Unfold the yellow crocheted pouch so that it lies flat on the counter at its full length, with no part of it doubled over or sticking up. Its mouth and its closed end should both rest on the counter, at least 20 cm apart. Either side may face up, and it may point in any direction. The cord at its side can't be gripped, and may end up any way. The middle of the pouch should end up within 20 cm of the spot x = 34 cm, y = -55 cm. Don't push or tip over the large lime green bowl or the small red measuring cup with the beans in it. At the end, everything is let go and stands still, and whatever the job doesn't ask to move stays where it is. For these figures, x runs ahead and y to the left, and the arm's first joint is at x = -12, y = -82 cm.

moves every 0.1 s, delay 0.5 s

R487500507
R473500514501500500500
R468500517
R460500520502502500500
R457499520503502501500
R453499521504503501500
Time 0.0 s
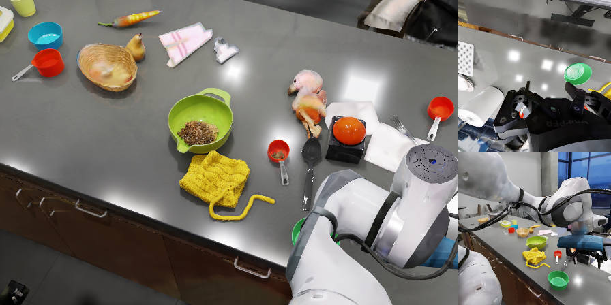C556 R589718344518598510403517516089e500624249

R462498516504502501500
R462499516504502501500
R460500517504503501500
R455501520504503501500
R463501516503502500500
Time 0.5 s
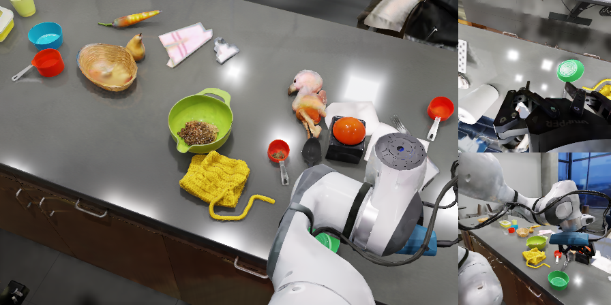C556 R576719352518598511403517516089e499625248

R463501517504502500500
R461502518504503501500
R456502521505503501500
R464502516504503501500
R463503516504502501490
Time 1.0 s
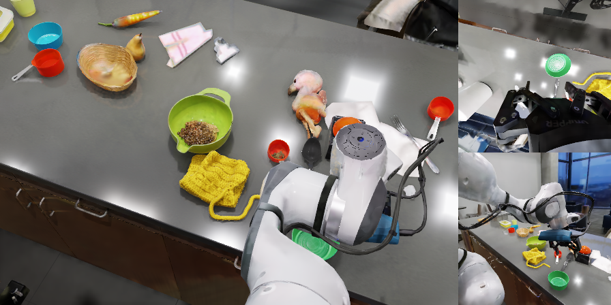C556 R562720359518597513403516517089e497626247

R462503517504503501490
R457504520504503501492
R465504517503503501500
R464506518503503501493
R463507519503503501493
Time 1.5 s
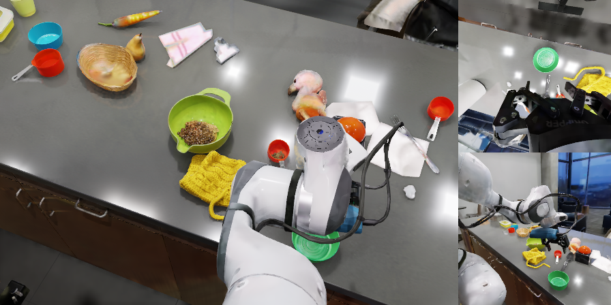C556 R550721365518597516403515519087e497626247

R458509522503503501495
R465507518502502501500
R464508519502502502492
R463507521503503502492
R458508524503503502494
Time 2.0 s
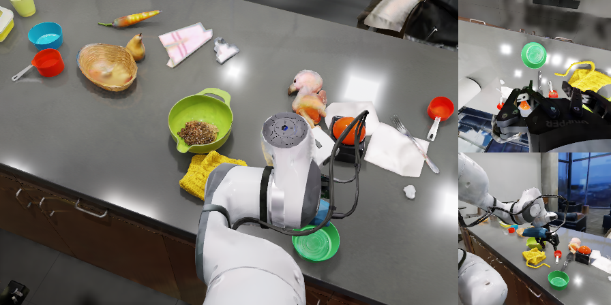C556 R537722372519596519403515522071e497625248

R465506520502503502500
R463506522502503502493
R462507523502503502493
R457508526503503502495
R464507521502502502500
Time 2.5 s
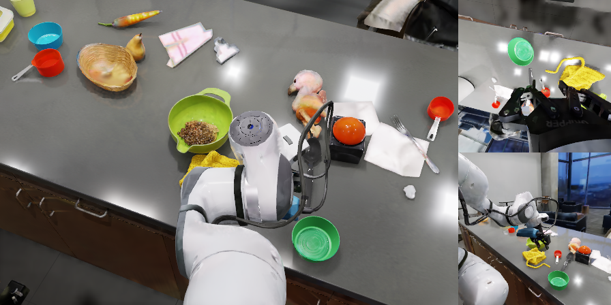C556 R523726379519595523404514523063e497624252

R463508522502502502493
R462509523502503502493
R458510526502503502493
R466509522
R467510523
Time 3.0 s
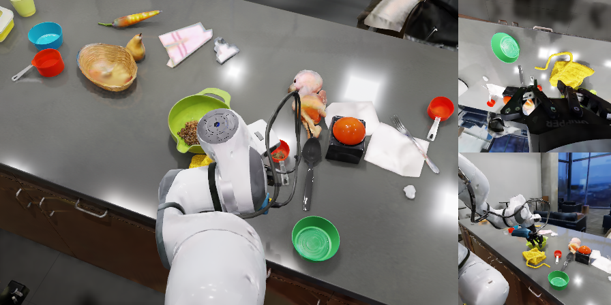C556 R510729385519595525404513525056e497622259

R467510525501502500500
R463512527502503500500
R471510523
R470511524
R471511524
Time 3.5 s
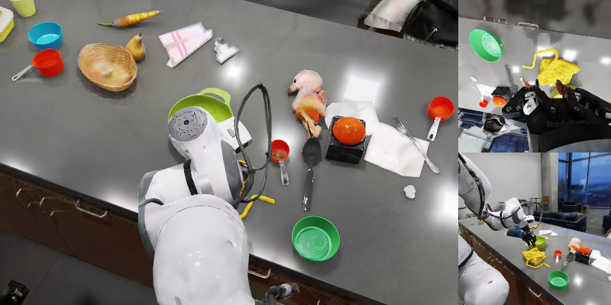C556 R497732391517595527404510526049e496621267

R471510524502502500500
R473510522
R479508518
R483506516
R486505514
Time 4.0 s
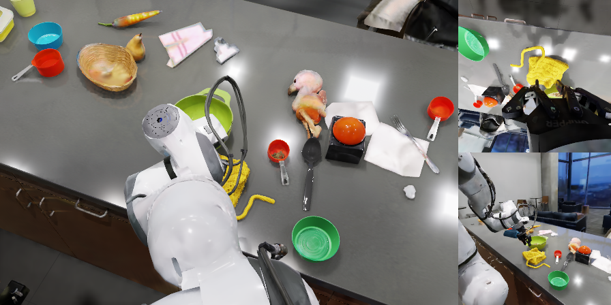C556 R485736397518594528404510528049e497620277

R488504513
R490503511
R491502511
R492502510
R492502509
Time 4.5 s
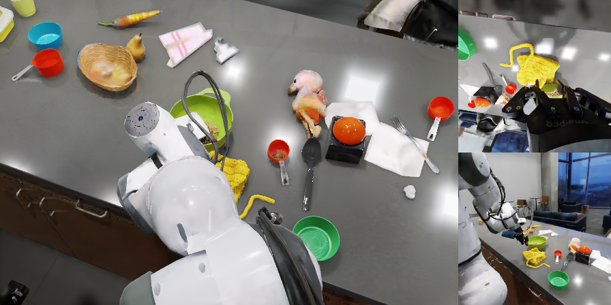C556 R477740402518594529405509528049e498620286

R493502508
R496501507
R499499505
R501498504
R501497504
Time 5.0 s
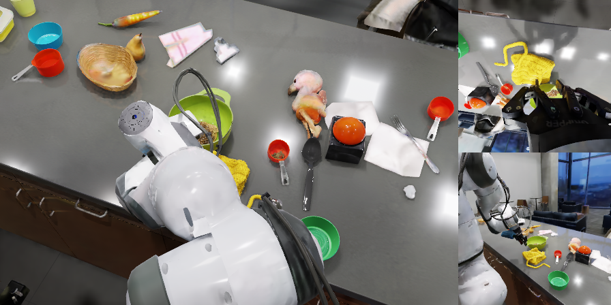C556 R473742405517594530404508528049e499621290

R501497503
R501498502
R501499501
hold
hold
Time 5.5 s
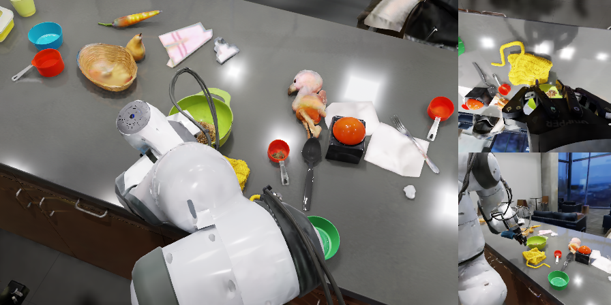C556 R472742406517594530404508528049e500621292

hold
hold
hold
R488504504
R476507507
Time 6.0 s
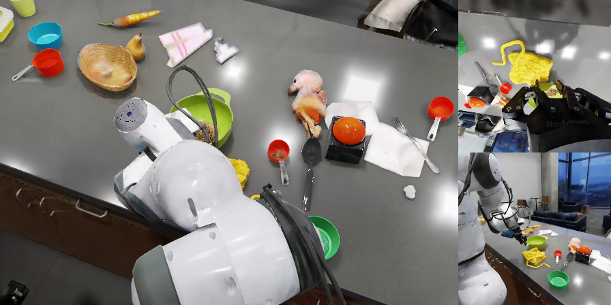C556 R472742406518594529405509529049e500621294

R465515511500500502500
R459522514500501503500
R464524513499501503500
R468532514498501504500
R471538514498500504500
R476537513499500503500
R483543511
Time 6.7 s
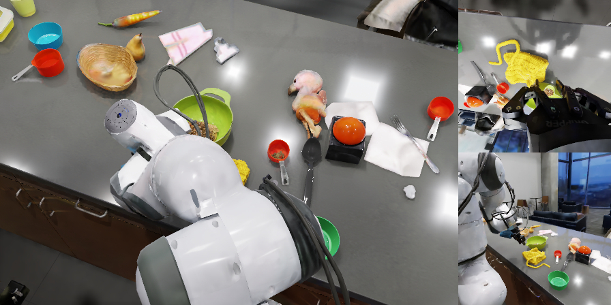C556 R464745409519593531405509530049e502623301

R489547509499500503500
R492539507
R500532502
R506525499
R510516491501498502500
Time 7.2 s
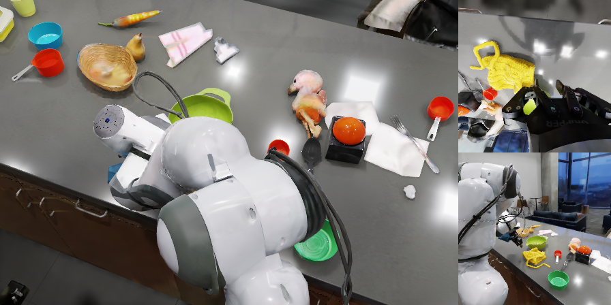C556 R457755413517594531405507531049e505628314

R512509484501496502500
R514505475501493501500
R518500469501491501500
R523497466501490500500
R527495464501489499500
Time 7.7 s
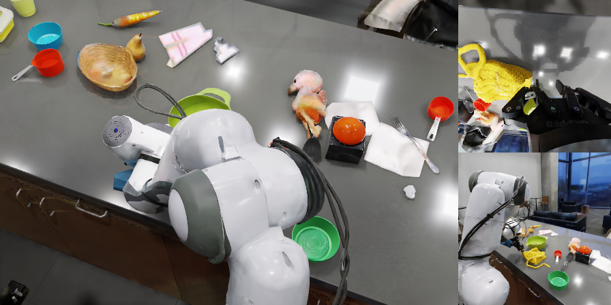C556 R460767414516594530405506531049e507633322

R529495463501488499500
R529495462500487499500
R529495462500487499500
R529495463500488499500
R526495465501489499500
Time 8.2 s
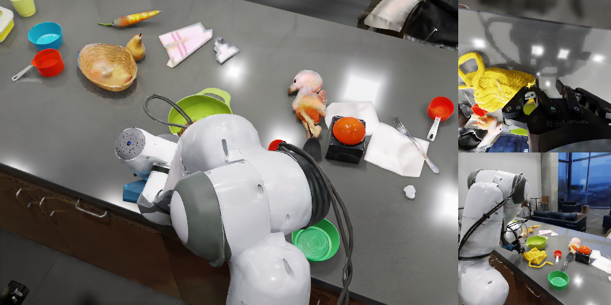C556 R464769407512594531403505523049e508630318

R524494468501491499500
R513486474501493499500
R503477480501495499500
R498462487502496499500
R495451491503497498500
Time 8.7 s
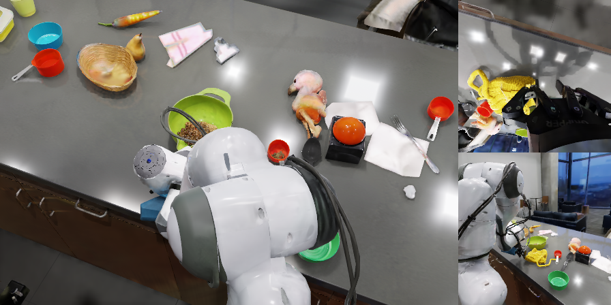C556 R472769398509595531401505513049e508626310

R502445497505496491500
R509445500508496483500
R517453505509496479500
R521460511509497477500
R523472516508498479500
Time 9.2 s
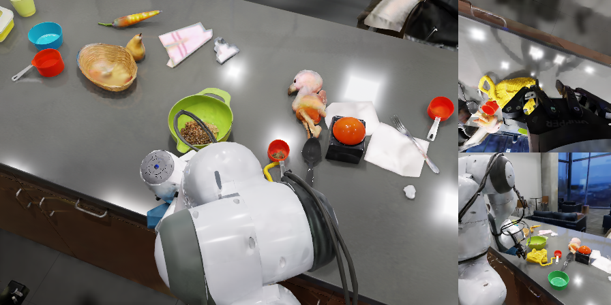C556 R473763394508595531401505509049e504623300

R522482518507499483500
R519490518505499487500
R513496514503499491500
R508501511502499493500
R505504509501499495500
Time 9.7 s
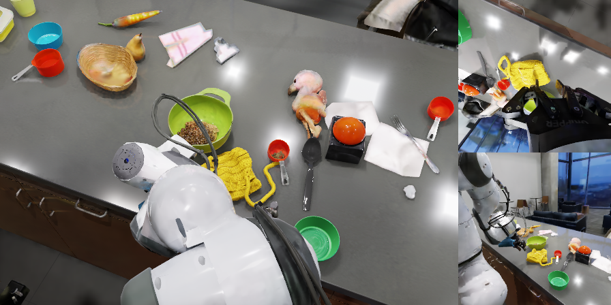C556 R478746398531586541405531506049e498620287

R503506508501499496500
R503507507500499497500
R503507507500499497500
R503507507500499497500
R501506505
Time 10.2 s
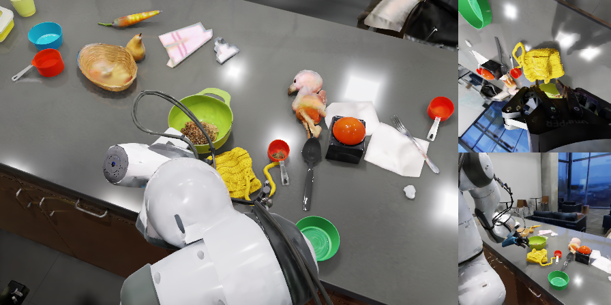C556 R484744403541579545410542507049e498621289

R499506502
R498505499
R498504498
R498504497
R498503497
